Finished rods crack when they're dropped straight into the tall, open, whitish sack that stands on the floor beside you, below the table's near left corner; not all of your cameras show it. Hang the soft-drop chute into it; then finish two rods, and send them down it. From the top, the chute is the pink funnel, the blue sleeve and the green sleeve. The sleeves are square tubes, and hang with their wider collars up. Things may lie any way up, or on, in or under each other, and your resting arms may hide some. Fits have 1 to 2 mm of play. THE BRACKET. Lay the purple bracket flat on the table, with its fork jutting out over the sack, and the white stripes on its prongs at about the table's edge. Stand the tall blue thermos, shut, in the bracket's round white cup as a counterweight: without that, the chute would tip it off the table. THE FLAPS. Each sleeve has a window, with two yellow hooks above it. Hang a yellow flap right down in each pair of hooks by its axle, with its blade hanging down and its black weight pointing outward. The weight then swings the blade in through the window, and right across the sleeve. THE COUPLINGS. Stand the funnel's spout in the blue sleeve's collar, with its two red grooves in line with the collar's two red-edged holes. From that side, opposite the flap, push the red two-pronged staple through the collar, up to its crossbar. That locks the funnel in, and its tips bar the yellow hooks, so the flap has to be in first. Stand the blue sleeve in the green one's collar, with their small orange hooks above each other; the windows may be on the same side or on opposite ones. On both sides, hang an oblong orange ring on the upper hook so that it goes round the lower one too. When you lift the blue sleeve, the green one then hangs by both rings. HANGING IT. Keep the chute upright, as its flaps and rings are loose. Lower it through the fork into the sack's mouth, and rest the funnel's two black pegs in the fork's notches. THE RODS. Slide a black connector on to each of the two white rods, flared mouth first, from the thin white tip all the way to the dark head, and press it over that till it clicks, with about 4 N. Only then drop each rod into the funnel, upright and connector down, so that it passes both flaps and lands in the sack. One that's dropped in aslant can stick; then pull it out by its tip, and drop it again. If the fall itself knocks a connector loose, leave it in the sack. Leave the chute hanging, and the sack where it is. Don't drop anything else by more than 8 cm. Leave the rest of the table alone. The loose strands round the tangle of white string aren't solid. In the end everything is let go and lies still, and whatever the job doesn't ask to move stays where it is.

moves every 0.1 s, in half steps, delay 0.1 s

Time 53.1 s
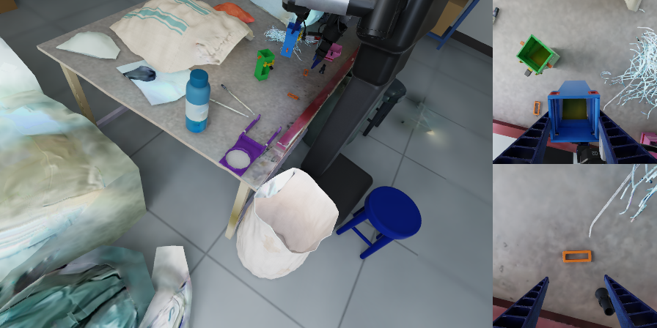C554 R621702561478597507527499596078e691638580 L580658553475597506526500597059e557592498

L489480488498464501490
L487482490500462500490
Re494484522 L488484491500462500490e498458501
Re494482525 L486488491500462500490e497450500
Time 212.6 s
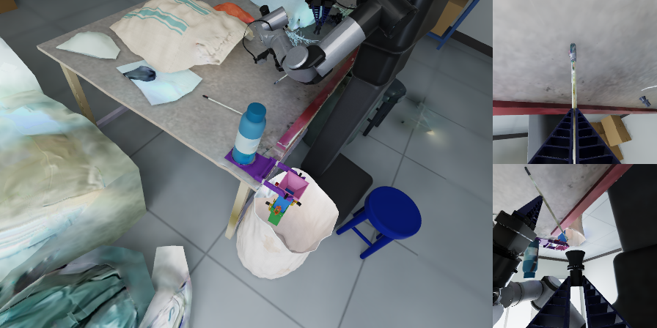C554 R602638532504571430600497503018e659605599 L584691521548586519501477597005e571631448

Re500484507 L557486535490484467495e493502530
Re502484509 L547486532491486472495e488496524
R500502503 L523494517494492485495
L522494519495492484495
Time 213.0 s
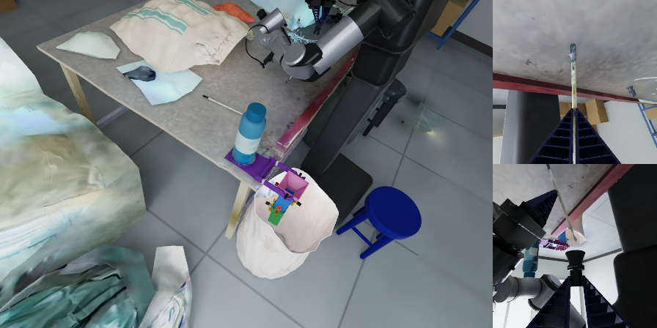C554 R602638532504571430600497503018e659603599 L594689527562576520487485598005e571632453

L524490522494490482495
L523490520495490484495e494496512
L516494515496494488495e490492507
L510500510494494489495
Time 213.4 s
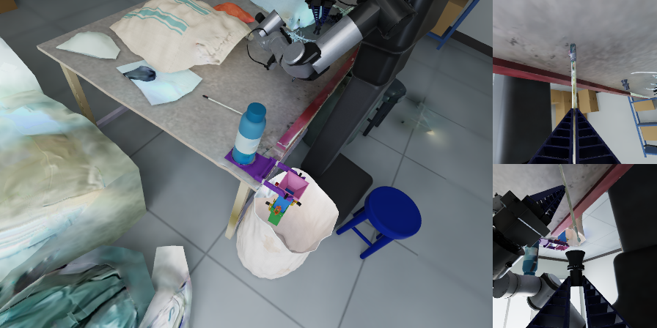C554 R602638532504571430600497503018e659603600 L599687530570568522479491597005e571632456

L510498513497494490495
Re502488506 L510500513498494491495
Re502486506 L508498511497496492495
L508498511497496492495
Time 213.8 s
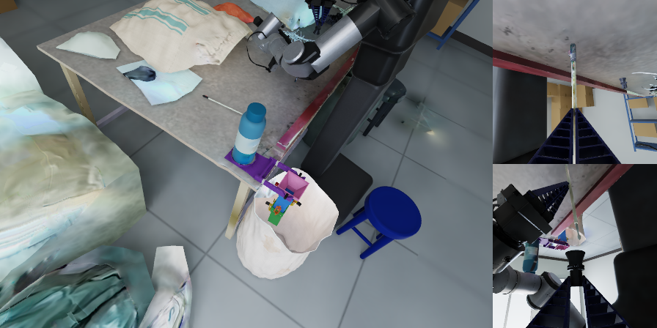C554 R602638532504571430600497503018e659602600 L601687532574564523475495597005e571633457

L508498511497496492495
L509500508497496492495e494494505
L505498506498498494495e490492503
L500502503
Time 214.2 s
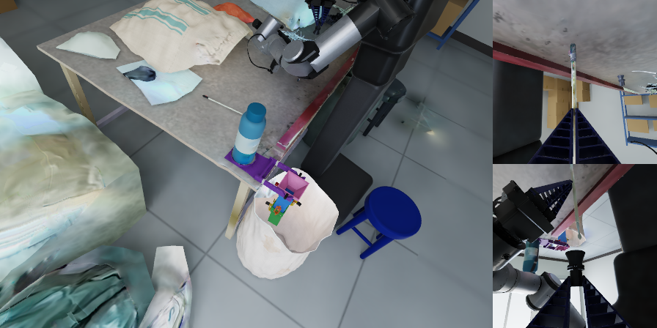C554 R602638532504571430600497503018e660601600 L603686534577560523472499596005e571633459

hold
hold
hold
R500508500 L495500504502500499496
R500518500 L492498503502498496496
